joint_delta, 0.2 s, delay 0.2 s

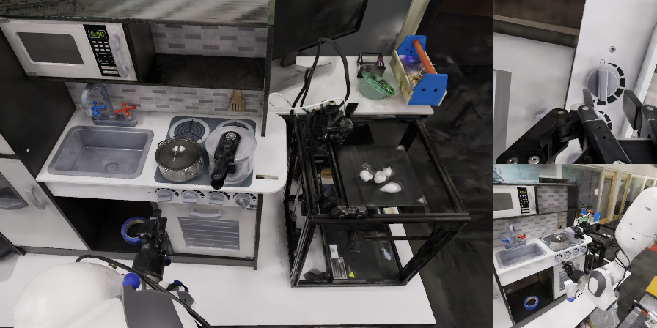R joints 42 14 -10 -150 -145 106 -109, 559 191 461, 100 0 -1, 1 18 98, 35. Camera 94 -45 1249, 64 1 -77, 3 -100 1

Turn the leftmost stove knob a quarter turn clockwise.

R506500498506521498481499
